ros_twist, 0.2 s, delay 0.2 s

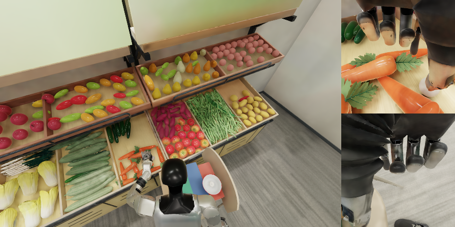R -48 -278 147, 27 54 -80, -2 83 56, 72, tips -17 -65 142, -16 -158 135, 5 -90 99, 16 -92 90, 31 -99 81. L 348 201 333, 6 3 -100, 98 21 7, 50, tips -19 75 139, -19 140 134, -3 95 93, 11 100 86, 25 101 78. Camera -73 7 1411, 63 1 -78, -3 -100 -3

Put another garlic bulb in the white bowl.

right_twist: {linear: {x: 0.000, y: 0.000, z: 0.000}, angular: {x: 0.00, y: 0.00, z: 0.00}}
right_gripper: {position: 0.072}
right_thumb: {thumb_x: 0.000, thumb_y: 0.000, thumb_z: 0.000}
right_index: {index_x: 0.000, index_y: 0.000, index_z: 0.000}
right_middle: {middle_x: 0.000, middle_y: 0.000, middle_z: 0.000}
right_ring: {ring_x: 0.000, ring_y: 0.000, ring_z: 0.000}
right_little: {little_x: 0.000, little_y: 0.000, little_z: 0.000}
left_twist: {linear: {x: 0.003, y: -0.002, z: -0.004}, angular: {x: -0.02, y: -0.02, z: -0.01}}
left_gripper: {position: 0.055}
left_thumb: {thumb_x: 0.000, thumb_y: 0.000, thumb_z: 0.000}
left_index: {index_x: 0.000, index_y: 0.000, index_z: 0.000}
left_middle: {middle_x: 0.000, middle_y: 0.000, middle_z: 0.000}
left_ring: {ring_x: 0.000, ring_y: 0.000, ring_z: 0.000}
left_little: {little_x: 0.000, little_y: 0.000, little_z: 0.000}
